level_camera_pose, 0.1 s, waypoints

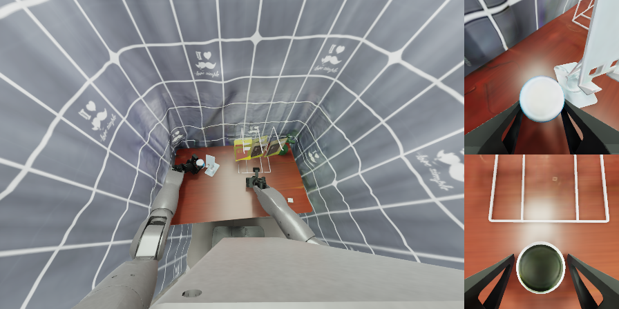R 164 938 316, -1 87 49, 100 0 2, 90. L -257 921 438, 49 68 55, 74 0 -67, 59. Base. Camera 973, 0 87 50, 100 0 0
R541734329499587549600500502090 L436730360549568555574500433059 B500500500

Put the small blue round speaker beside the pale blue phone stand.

R541734329498587549600500502090 L435729358549568554574500433048
